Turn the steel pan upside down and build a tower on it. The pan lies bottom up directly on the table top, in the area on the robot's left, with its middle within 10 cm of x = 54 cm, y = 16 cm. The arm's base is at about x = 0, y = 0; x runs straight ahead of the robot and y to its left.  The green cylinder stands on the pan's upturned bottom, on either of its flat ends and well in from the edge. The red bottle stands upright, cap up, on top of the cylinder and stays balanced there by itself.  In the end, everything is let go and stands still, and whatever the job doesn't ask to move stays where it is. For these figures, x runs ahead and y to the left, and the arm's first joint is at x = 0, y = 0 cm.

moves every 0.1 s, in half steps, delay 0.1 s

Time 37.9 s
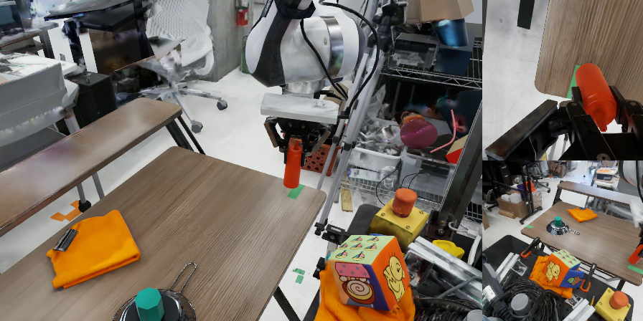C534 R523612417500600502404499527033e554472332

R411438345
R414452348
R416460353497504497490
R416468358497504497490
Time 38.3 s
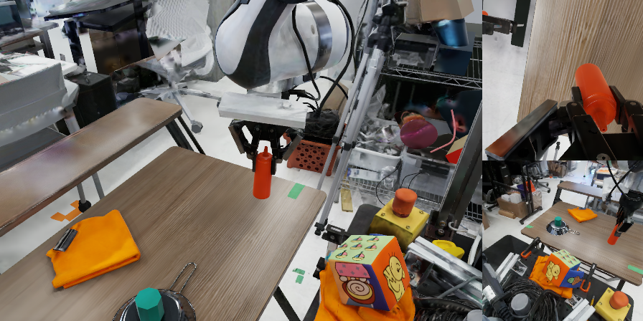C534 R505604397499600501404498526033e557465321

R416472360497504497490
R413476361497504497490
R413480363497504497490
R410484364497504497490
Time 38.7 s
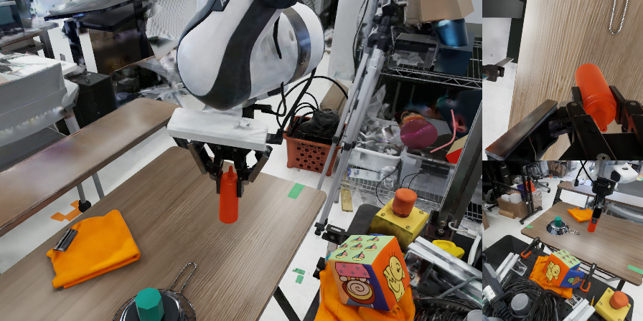C534 R489602376498600501403498526033e557463313

R409488368500506496490
R409492377500506496490
R410498385500504494490e472514472
R424508407501504492490e465520479
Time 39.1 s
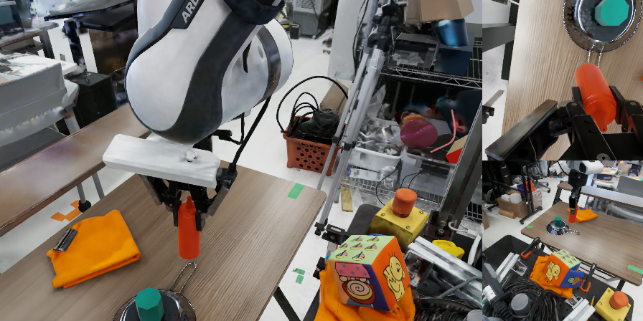C534 R474601355497600499404497526033e555464307

R435516429503504493490
R454520453503506493490
R465522468503506493490
R477522481503504493490
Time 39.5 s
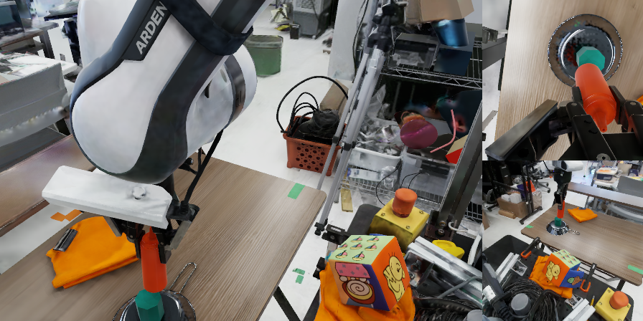C534 R464603342497600499404497526033e551466304

R484522486502504494490
R490520492502504494490
R492518493501506496490
R493512495501506496490
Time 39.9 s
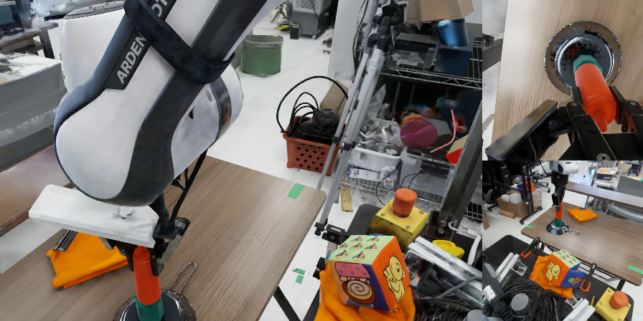C534 R462606340499600500403499526033e548468303

R493506497
R494502498
R497502497
R497502497
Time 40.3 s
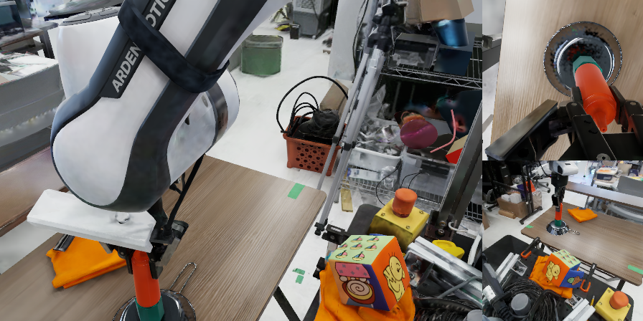C534 R461607340499600500404499526033e547469303

R497502497
R497502497
hold
hold
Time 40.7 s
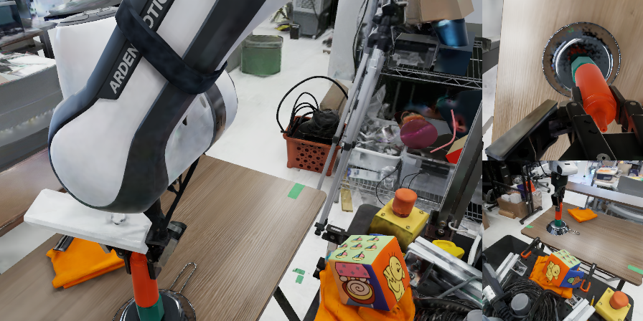C534 R461607340499600500404499528033e547469303

R504502500
R504502501
R506502502
R506502502
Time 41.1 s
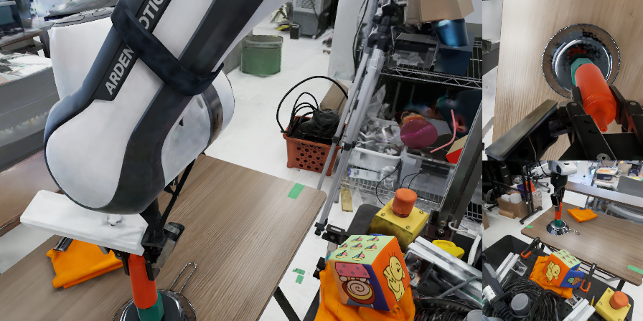C534 R460607340500600500404500529033e546469303

R506502502
R506502502
R506502502
R506502502
R506502502
R504502501
R504502501
R504502501
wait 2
R504500501500500500540
R502500501500500500540
R502500501500500500540
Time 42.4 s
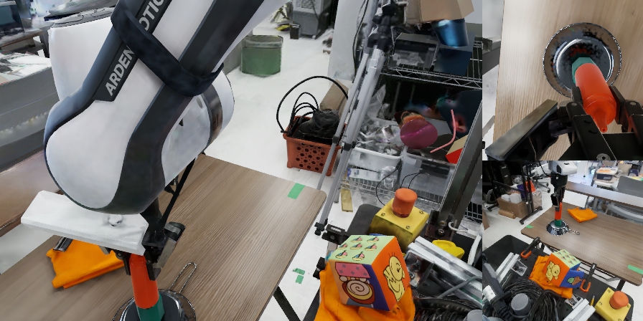C534 R461607340501600500404500528036e546470303

R498498499499500502540
R494492500499500504531
R492488499499500504522
R492488499499500504513
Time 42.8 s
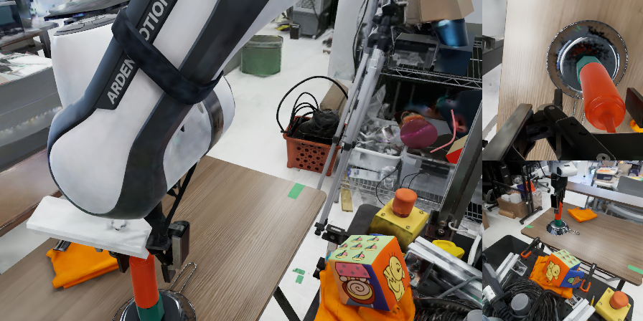C534 R462609340502600500404502528071e545470302

R492488499499500504505
R492488499
R494492498
R498496499
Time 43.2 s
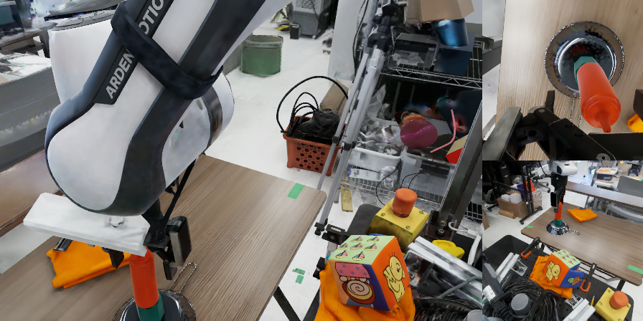C534 R461608340501600500404501528080e546470303

hold
hold
hold
R501504496
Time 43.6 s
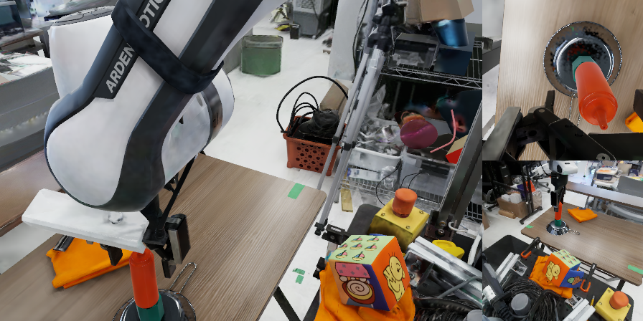C534 R461607340500600500404500529080e546469303

R501484496500498500508
R501466496500498500508
R501440496500498500507
R505418498
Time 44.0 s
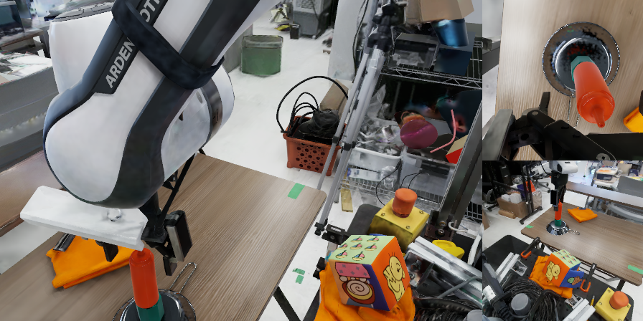C534 R460605340499600500404499529088e548468303

R515394501
R521378506
R530382511
R539394517
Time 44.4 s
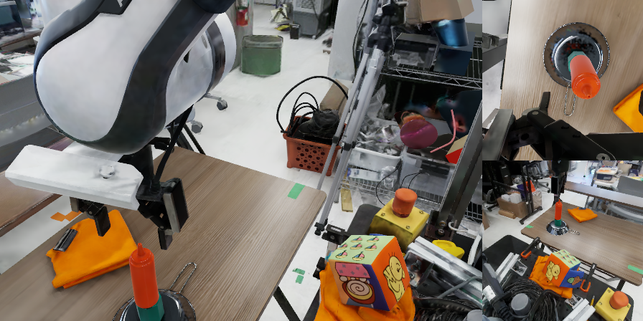C534 R460591341498600499404499527088e555464304

R541422517
R543450516
R536476507502502494500
R527492502502502494500
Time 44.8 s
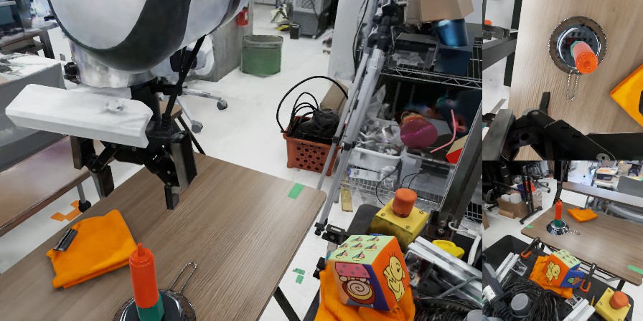C534 R464579344498600499404498527088e564459306

R518500498504502495500
R513502499504502495500
R513502499504502495500
R511500500504502495500
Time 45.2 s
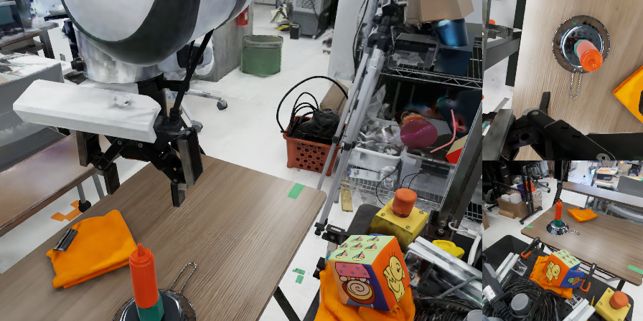C534 R465578344498600499404499527088e566458306

R509498499
R506498500
R504498500
hold
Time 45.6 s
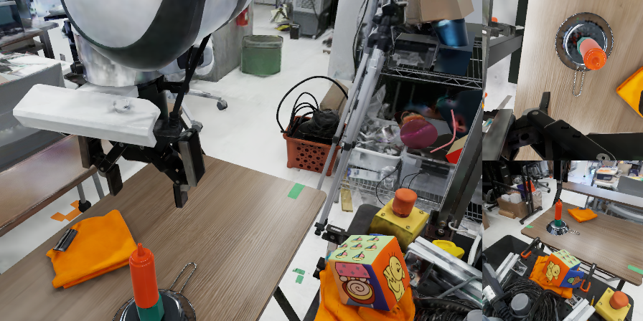C534 R466579344500600500404500528088e566458306

hold
hold
hold
hold
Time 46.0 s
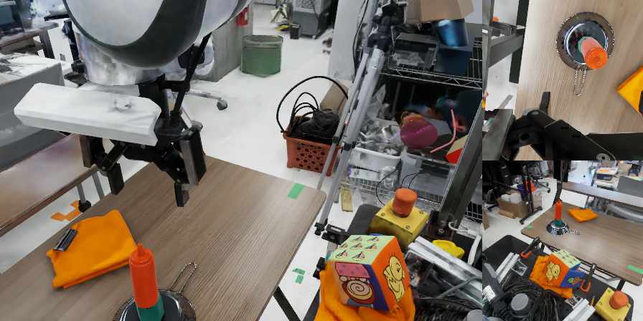C534 R467578344500600500404500528088e566458306

hold
hold
hold
hold
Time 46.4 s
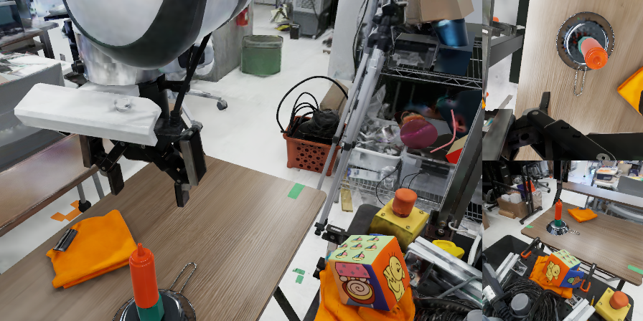C534 R467578344500600500404500528088e566458306

hold
hold
hold
hold
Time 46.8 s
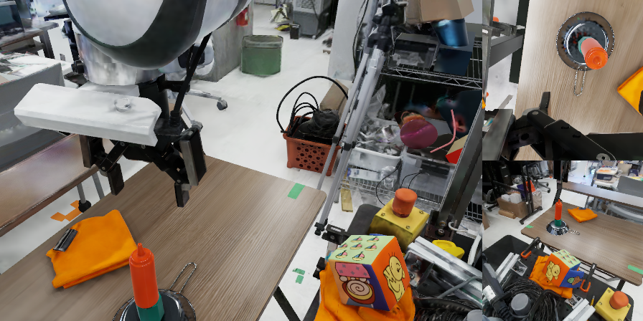C534 R467578344500600500404500528088e566458306

done
